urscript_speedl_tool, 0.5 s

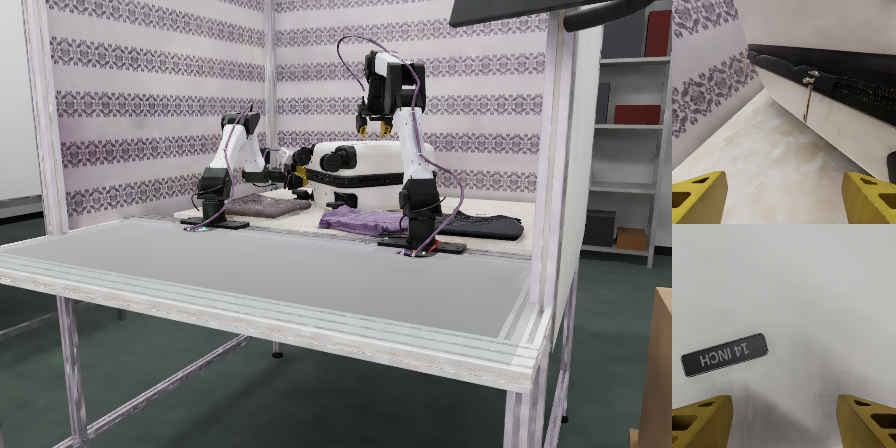R 115 68 1744, -7 88 47, 99 -1 16, 50. L -103 230 2003, 100 4 1, 0 31 -95, 56. Camera 312, 0 20 98, 100 0 0

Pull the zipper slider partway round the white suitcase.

speedl(in_tool([-0.009, -0.004, 0.027, 0.02, 0.00, -0.01]), a=5) # right
rq_move(118) # right
speedl(in_tool([0.008, 0.011, 0.051, -0.18, 0.06, 0.11]), a=5) # left
rq_move(205) # left
